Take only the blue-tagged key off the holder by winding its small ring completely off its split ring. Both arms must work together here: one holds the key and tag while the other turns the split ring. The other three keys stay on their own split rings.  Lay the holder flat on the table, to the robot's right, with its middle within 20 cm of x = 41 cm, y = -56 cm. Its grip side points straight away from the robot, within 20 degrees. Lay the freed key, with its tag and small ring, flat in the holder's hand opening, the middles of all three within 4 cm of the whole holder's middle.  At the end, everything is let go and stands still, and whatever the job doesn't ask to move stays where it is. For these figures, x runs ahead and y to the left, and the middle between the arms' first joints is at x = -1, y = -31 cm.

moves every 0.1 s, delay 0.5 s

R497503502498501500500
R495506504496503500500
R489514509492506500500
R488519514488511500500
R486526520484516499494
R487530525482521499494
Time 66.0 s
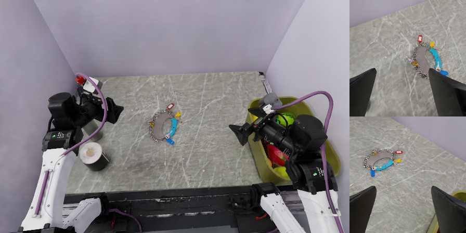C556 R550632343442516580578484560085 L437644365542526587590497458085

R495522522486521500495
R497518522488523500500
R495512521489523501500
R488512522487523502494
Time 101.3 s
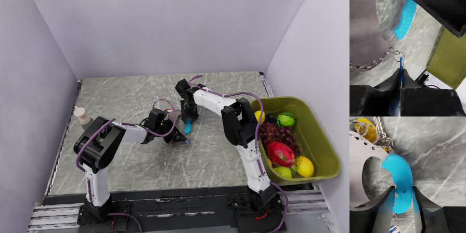C556 R513715391496596527600503504027 L507709362573561530556421525004

R523504506497500497490 L512501505
R523505506497501497490 L514504504
R519505504498500497490 L510505501
R517505503498500497490 L509505500
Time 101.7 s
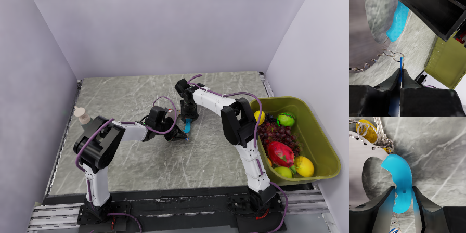C556 R513715392496596526600503505027 L508707364573561531556421525004

R516506503498500497490 L509505500
R516506503498500497490 L509504501
R518508504498500497490 L509505502
R519510504498500497490 L509506502
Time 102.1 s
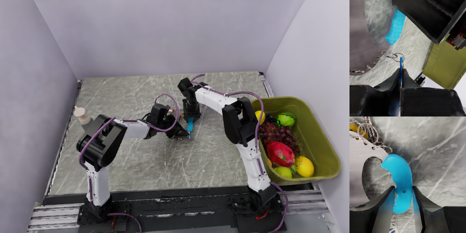C556 R517715393497597525600502504027 L511707367574560531555420524004

R519511504498500497490 L509505503
R517511502498500497490 L507504502
R516510500498500496490 L505502502
R515510498497501496490 L504500502
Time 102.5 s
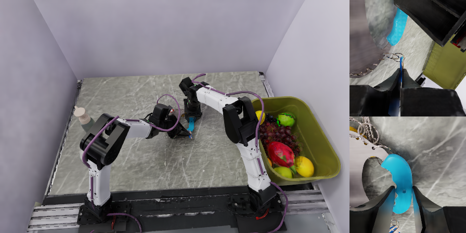C556 R518716394497597525600502505027 L513709367574561530556420524004

R515509498497501496490 L504499502
R515509497497501496490 L504499501
R515509497497501496490 L504499501
R515509497497501495490 L504499501
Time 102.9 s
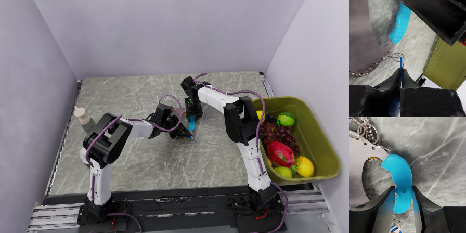C556 R518716395495597526600503505027 L513710368573561529556421525004

R513507497497501495490 L503499502
R510506497497501496490 L501498502
R508506495497501496490 L500499502
R506505495498500496490
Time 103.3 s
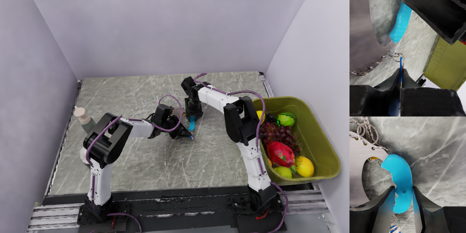C556 R519716396495596526600504506027 L514710368573562530556421525004

R506504495498500496490
R506505495498500496490
R506505495498500496490
R506504495498500496515
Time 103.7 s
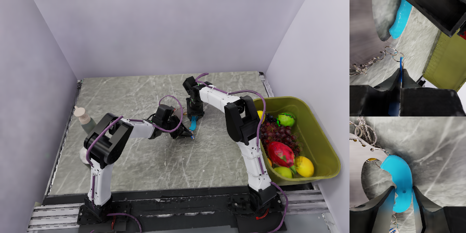C556 R520717396496597526600503504027 L515710368573561531556421525004

R506504496498500496515
R506504496498500497515
R498497499
R496497499
R496498499
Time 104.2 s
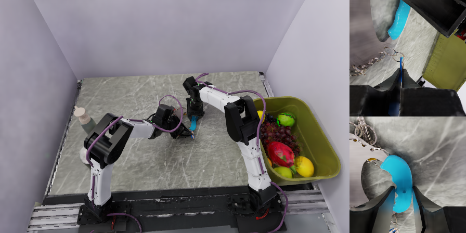C556 R520717396496597526600503504027 L515710368573561532556421525004

R496498499
R496497499
R496498499
R496498499
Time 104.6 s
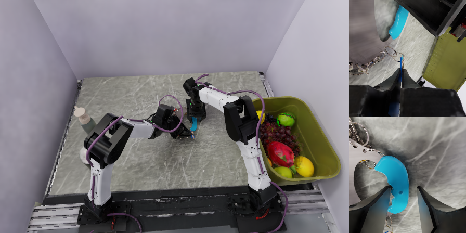C556 R523719396501597524600498504042 L515710368573561532556421525004

R496497499
R496497500
R496498499
R496497499
R496498499
R496494499
R496491499
R496481499
R496472499
R496465498501499503495
R492458502505497505495
R487457505511494509494
R485454505516491512500
R483453503521487515495 L500500499500503500497
R480452505526484517500 L499500499499506499497
R476455509528482519495 L498500499499510498497
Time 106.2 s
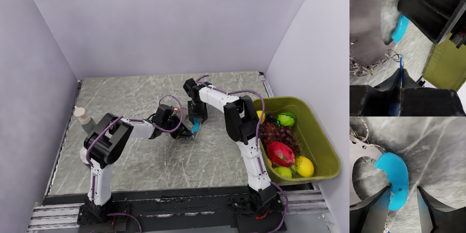C556 R526718391506598518600493505038 L515710368573561532556421525004

R472458512529481520500 L497499501498512497497
R468460516530480522495 L496497503498514496497
R466460516530479522500 L495496501497516496497
R466458517530479523500 L496496499497517496497
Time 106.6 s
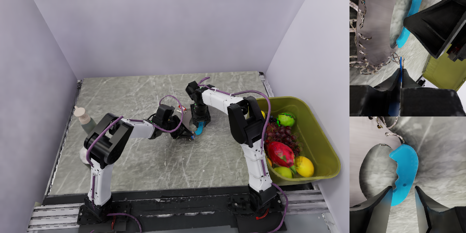C556 R531716385505598521599492513033 L515710367574561530556421524004

R465455519530479523500 L495496497497517496497
R464454519531479523495 L495497496496518496497
R464454518531478523495 L494497495495518496497
R466454516531478523494 L494497494495518496497
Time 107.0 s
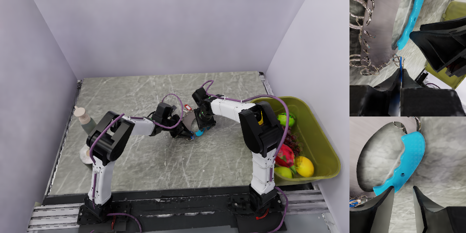C556 R533716380495594533596495527027 L515711368579559520556419518004

R467453517531477523500 L492497493495518496497
R468452518531478522495 L492497493495518496497
R468451518531478522500 L491497492494518496497
R465454516529480521500 L491497492494518496497
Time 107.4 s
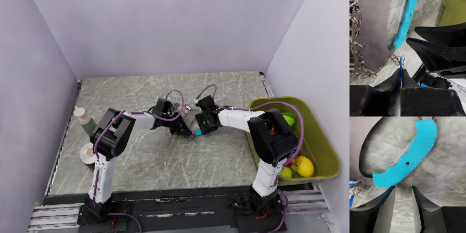C556 R533716376482588544591498541023 L515710370583556507555417510004

R463456515527482520500 L490497491493518496497
R460459515523486518500 L490497491493516497497
R459463513520488517500 L490497490493513497497
R461464512517490515500 L489497489493509499497
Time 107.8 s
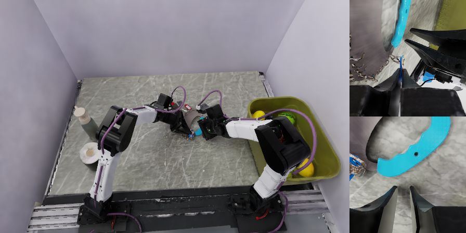C556 R533717373468580550584500555018 L514710370585553492553415501004

R461467510514491514500 L490496489493505499497
R462470509512492513500 L492494491493503499497
R464472509512493513500 L494493494494501499497
R466474510511494513500 L495493496494501498497
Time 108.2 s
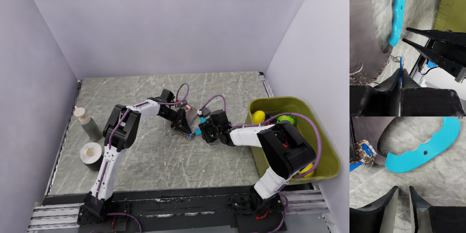C556 R531717372459573555579498561018 L514710371584550479550413494004

R467475510510495513500 L496494497495500499497
R467477509509495512500 L498495499497500499497
R468478508508496512500 L499498498
R469479507507496512500
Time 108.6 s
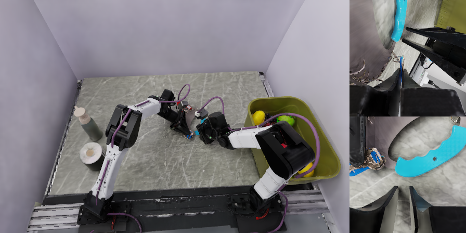C556 R527717371455569557577497564018 L512711369583549474550413494004

R472479506505496511500
R475479505505495511500
R476479504504495511500
R476479504504495511500
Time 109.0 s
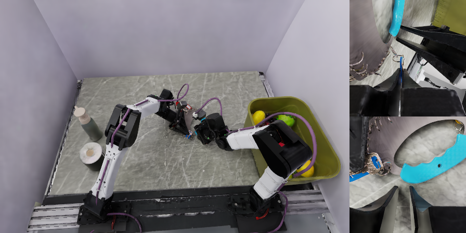C556 R524716372454567559576495564018 L511709368583548472549413497004

R476479504504495511500
R477479505505495510500
R480480506505496509500
R485481508505497508500
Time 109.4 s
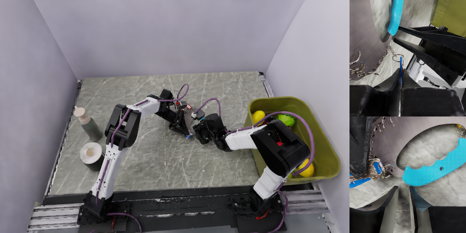C556 R523716372454566560577495564018 L511709368583547472549413497004

R490484509505499505500
R494486508504499503500
R497489507504500502500
R499492504
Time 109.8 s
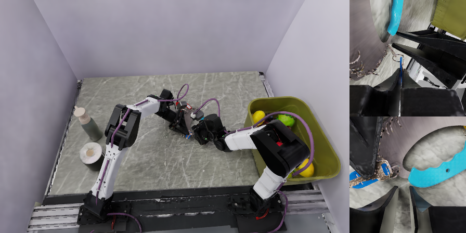C556 R520715371450564558575499566018 L511709368583547472549413497004

R499492504
R499493504
R499493504
R499493504
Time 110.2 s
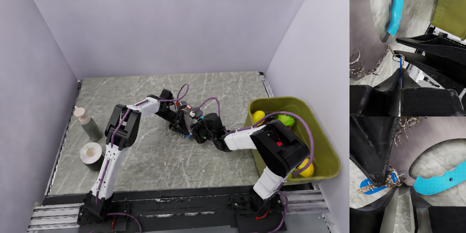C556 R518713372447561558574501567018 L511709368584547472549413497004

R499494504
R499495503
R499497502
R499498502
R499498502
R500498502
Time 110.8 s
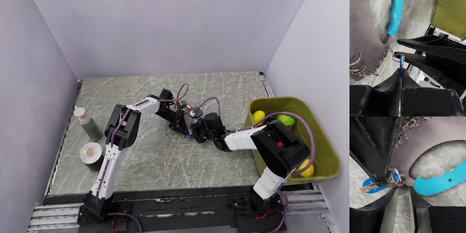C556 R518712372446560559574501567018 L511709369584547473548412496004

R500498502
R500499502
hold
R499500500 L500499499
R500501500502500502500
R500502498504500503500 L500498500499499500497
R501504497506500504500 L501496501
R501506495506500505500 L502496500
R503508494504500504500 L503494500500499500497
R503509494 L503495501
R502510494 L503495501
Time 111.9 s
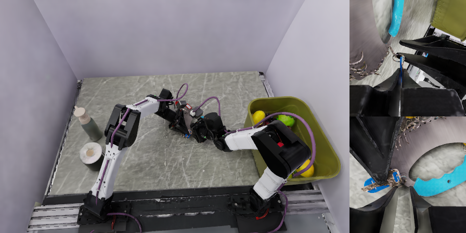C556 R517711373445558560574500567018 L511710370584547473548413498004

R501510494 L503494501
R502511494 L503494501503500499497
R502511494 L503494501503501499497
R502511494 L503495501503501499497
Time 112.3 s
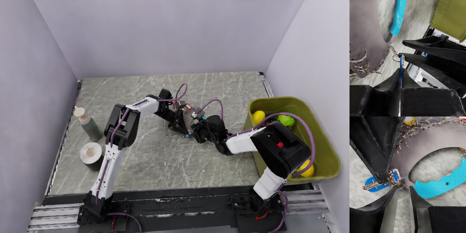C556 R517710373443552564574499567018 L510710369584547473549413500004

R502511494 L503495501503501499497
R502511494497500499500 L503495501503501499497
R502511494496500499500 L503495501502501498497
R502510494496500499500 L504494501502501498497
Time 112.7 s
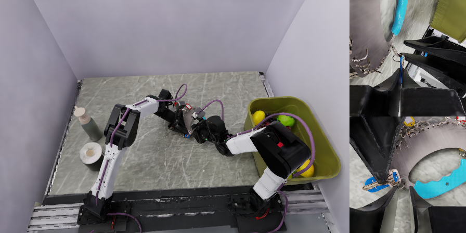C556 R517710373443551564574499567017 L510710369584548473550413501004

R503509494496500499500 L504494501502501498497
R502508494496500499500 L503494501502501498497
R501506495497500499500 L502494502502501498497
R501505497 L501495503
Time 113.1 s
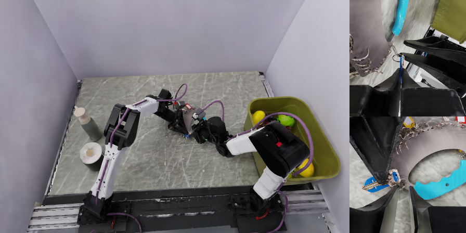C556 R517710373442549565574499567017 L510710369583548474550414500004

R502504498 L500497503
R503504499 L498499502
R503503499 L497500502
R503503499 L497500502
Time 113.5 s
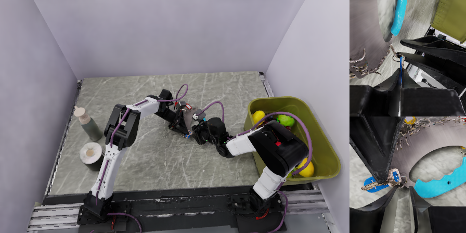C556 R517712372442550564574500567017 L511709369583548473550413498004

R503503499 L497500501
R503503499 L498500501
R502502499
R502501500
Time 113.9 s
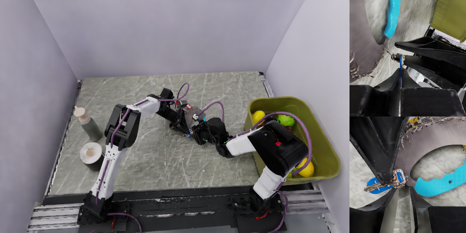C556 R517712372442551563574501567017 L512708369583548473549413497004

hold
hold
hold
hold
